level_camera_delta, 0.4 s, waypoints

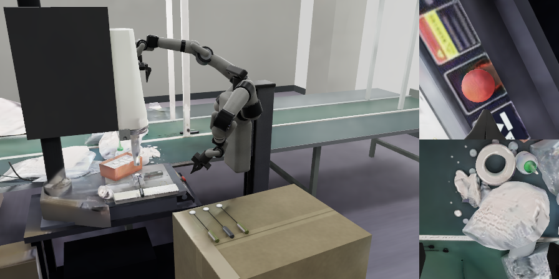R -382 382 1963, 0 100 0, -93 0 -36, 89. L -91 822 1754, -63 77 8, 74 63 -25, 0. Base. Camera 867, 0 34 94, 100 0 0

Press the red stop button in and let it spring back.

R500500500500500500500 L500509504500504503500 B500500500
